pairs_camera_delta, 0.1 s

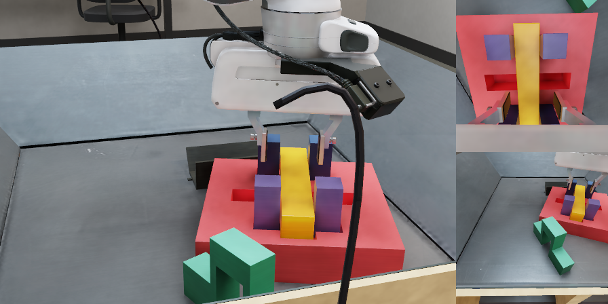R 80 0 711, -2 92 39, -100 -5 8, 63. Camera 390, 0 -92 -39

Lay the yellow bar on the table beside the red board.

position x=+3 y=+8 z=+1 rotation rx=-0.1 ry=+0.1 rz=-1.1 grip=-2
